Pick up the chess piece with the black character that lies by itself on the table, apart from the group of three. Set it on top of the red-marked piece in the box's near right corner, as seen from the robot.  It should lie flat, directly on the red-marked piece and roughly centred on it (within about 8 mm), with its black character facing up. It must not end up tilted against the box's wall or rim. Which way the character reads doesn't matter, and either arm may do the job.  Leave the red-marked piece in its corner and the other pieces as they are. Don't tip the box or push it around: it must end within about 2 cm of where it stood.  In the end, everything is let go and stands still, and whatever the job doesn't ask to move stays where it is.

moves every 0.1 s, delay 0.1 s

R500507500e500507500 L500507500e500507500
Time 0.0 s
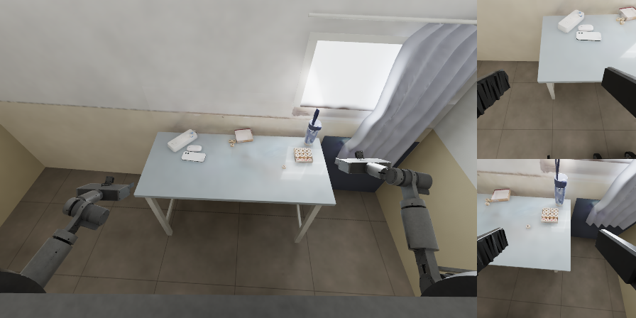C550 R624697414500565576600499500096e628664277 L365717397503568573600501495096e357666259 E500550

R500514500e500514500 L500514500e500514500
R500518500e500518500 L500518500e500518500
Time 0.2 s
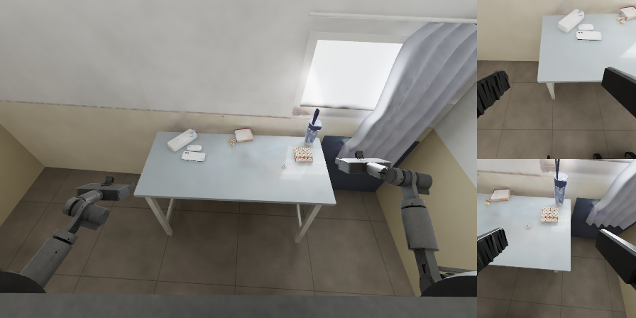C550 R624697414500565576600499500096e628663277 L365717397503568573600501495096e357666259 E500550

R500518500e500518500 L500518500e500518500
R500518500e500518500 L500518500e500518500
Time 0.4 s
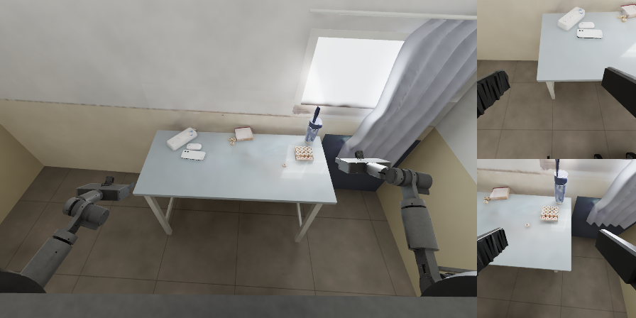C550 R624697414500565576600499500096e628663277 L365717397503568573600501495096e357666259 E500550

R500518500e500517500 L500517500e500517500
R500518500e500517500 L500517500e500517500
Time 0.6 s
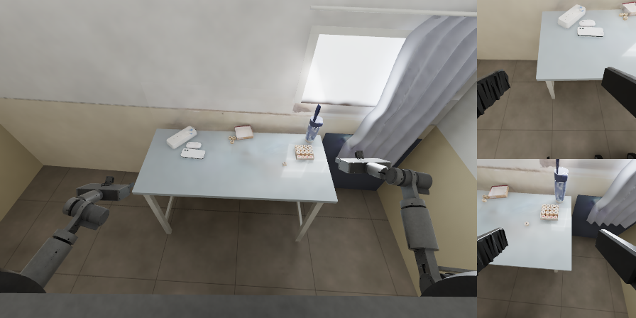C550 R624697414500565576600499500096e628663277 L365717397503568573600501495096e357666259 E500550

R500518499e500518500 L500518500e500518500
R500518499e500518500 L500518500e500518500
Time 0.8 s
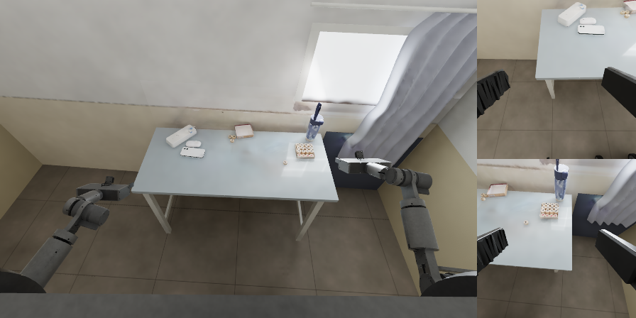C550 R624697414500565576600499500096e628663277 L365717397503568573600501495096e357666259 E500550

R500518500e500517500 L500518500e500517500
R500517500e500517500 L500517500e500517500
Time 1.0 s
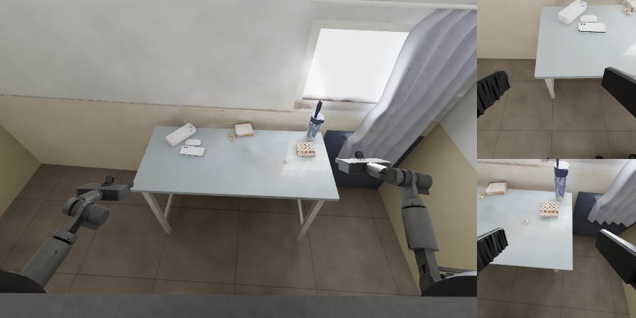C550 R624697414500565576600499500096e628663277 L365717397503568573600501495096e357666259 E500550

R500517500e500518500 L500517500e500518500
R500518500e500518500 L500518500e500518500
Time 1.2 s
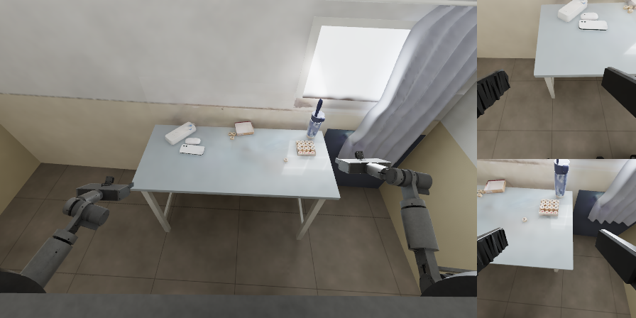C550 R624697414500565576600499500096e628663277 L365717397503568573600501495096e357666259 E500550

R500518500e500518500 L500518500e500518500
R500518500e500517500 L500517500e500517500
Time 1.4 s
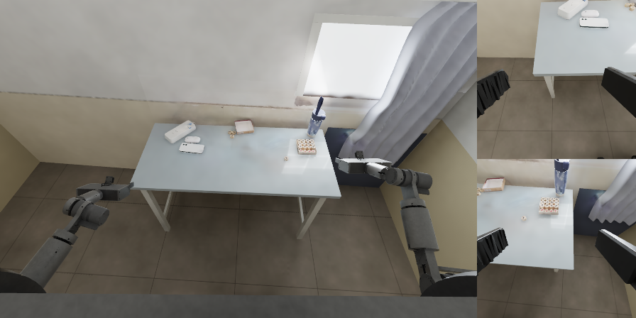C550 R624697414500565576600499500096e628663277 L365717397503568573600501495096e357666259 E500550

R500518500e500517500 L500518500e500517500
R500517500e500518500 L500518500e500518500
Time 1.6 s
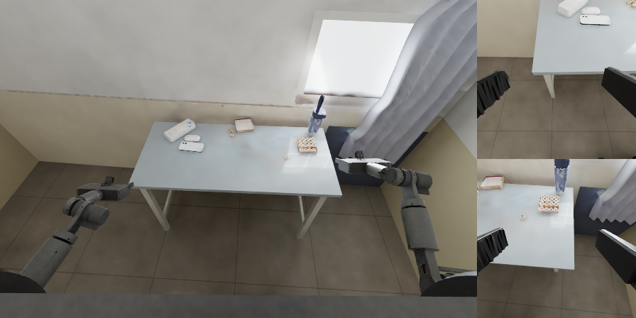C550 R624697414500565576600499500096e628663277 L365717397503568573600501495096e357666259 E500550

R500518500e500518500 L500517500e500518500
R500518500e500518500 L500517500e500517500
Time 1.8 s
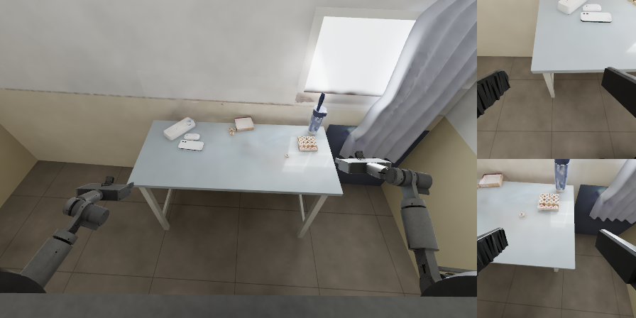C550 R624697414500565576600499500096e628663277 L365717397503568573600501495096e357666259 E500550

R500518500e500517500 L500518500e500517500
R500517500e500518500 L500518500e500518500
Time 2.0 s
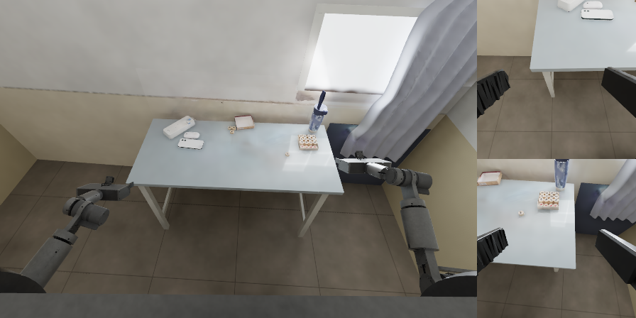C550 R624697414500565576600499500096e628663277 L365717397503568573600501495096e357666259 E500550

R500517500e500518500 L500517500e500518500
R500518500e500518500 L500518500e500518500
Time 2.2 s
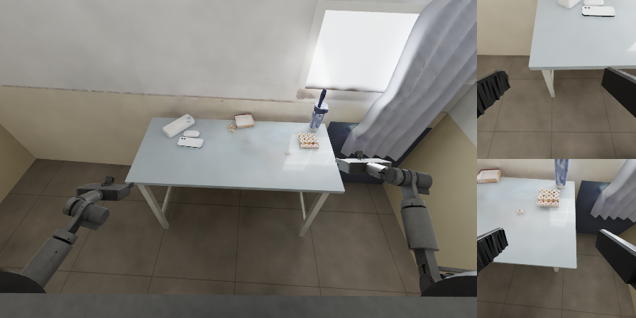C550 R624697414500565576600499500096e628663277 L365717397503568573600501495096e357666259 E500550

R500518500e500517500 L500518500e500517500
R500518500e500517500 L500517500e500517500
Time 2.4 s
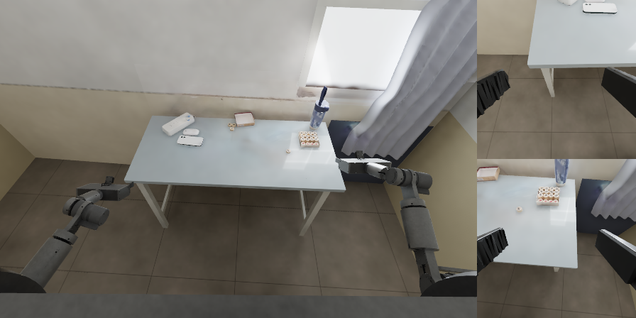C550 R624697414500565576600499500096e628663277 L365717397503568573600501495096e357666259 E500550

R500518500e500518500 L500517500e500518500
R500518500e500518500 L500518500e500518500
